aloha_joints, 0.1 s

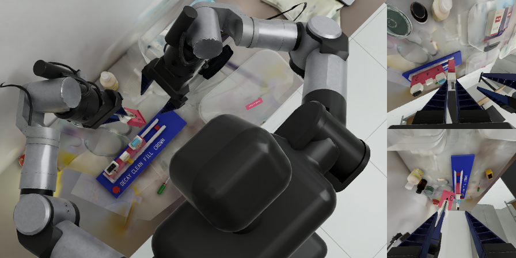R joints -40 -52 28 -110 -84 74 44, 354 -72 209, 6 55 -84, -100 -2 -8, 69. L joints -79 34 -60 -64 100 84 56, 388 11 188, -22 -35 -91, -12 -91 39, 18. Camera 55 67 1439, 14 -13 -98, -69 -72 0
[-1.378, 0.597, -1.052, -1.109, 1.743, 1.466, 0.977, 0.17, -0.695, -0.914, 0.484, -1.923, -1.463, 1.298, 0.769, 0.67]

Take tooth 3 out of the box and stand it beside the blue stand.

[-1.396, 0.542, -1.125, -1.082, 1.640, 1.432, 1.035, 0.00, -0.667, -0.931, 0.509, -1.945, -1.418, 1.277, 0.626, 0.63]
